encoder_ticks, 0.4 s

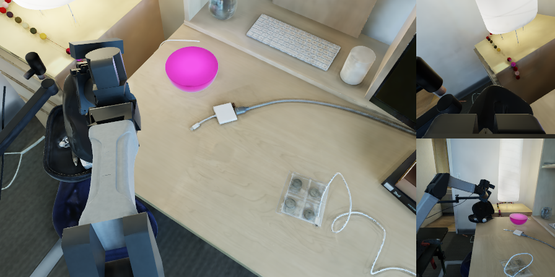R joints 43 131 112 -7 -29 10, 394 489 184, 24 89 -39, 84 -39 -37, 0. Camera 152 23 774, 43 26 -87, 51 -86 0
2537,3544,3325,1965,1716,2165,0

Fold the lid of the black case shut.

2542,3573,3309,1962,1714,2168,0
